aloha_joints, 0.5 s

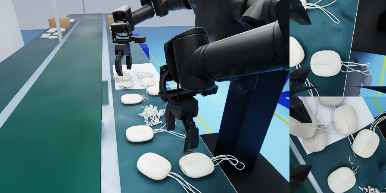R joints -57 -77 72 -111 13 -24 79, 351 -290 76, -4 6 -100, 49 87 3, 108. L joints -131 76 -156 -134 -26 -21 -64, 240 283 58, 0 0 -100, -14 99 0, 108. Camera 438 744 492, -17 -87 -47, -98 19 1
[-2.282, 1.325, -2.718, -2.332, -0.456, -0.370, -1.112, 1.00, -0.998, -1.336, 1.258, -1.937, 0.222, -0.422, 1.377, 1.00]

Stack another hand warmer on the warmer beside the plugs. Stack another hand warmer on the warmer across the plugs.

[-2.330, 1.668, -2.715, -2.332, -0.549, -0.588, -1.289, 1.00, -0.982, -1.423, 1.256, -1.849, 0.169, -0.452, 1.322, 1.00]
